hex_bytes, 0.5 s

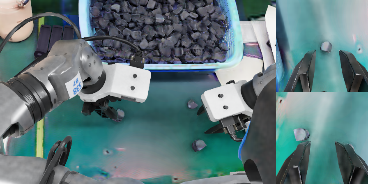R 252 670 209, -46 87 -18, -35 1 94, 33. L 82 659 224, 48 87 -10, -17 -2 -98, 32. Camera 718, 17 92 35, 98 -18 0

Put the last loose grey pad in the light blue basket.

7B88C880C6FE8019BF9807FF80678B800800800962
